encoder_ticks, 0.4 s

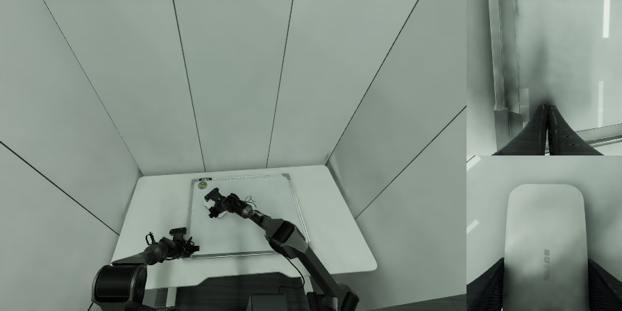R joints 45 147 -123 0 39 -1, 442 122 38, 37 37 -85, 71 -71 0, 58. L joints -2 90 -25 -54 18 46, 240 237 28, 23 -27 -93, -2 -96 28, 0. Camera -43 41 958, 68 -2 -74, -6 -100 -2
2563,3722,652,2049,2497,2034,58,2020,3073,1763,1436,2256,2571,0

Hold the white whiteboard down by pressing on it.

2538,3741,612,2067,2531,1993,17,2017,3083,1763,1465,2249,2542,0
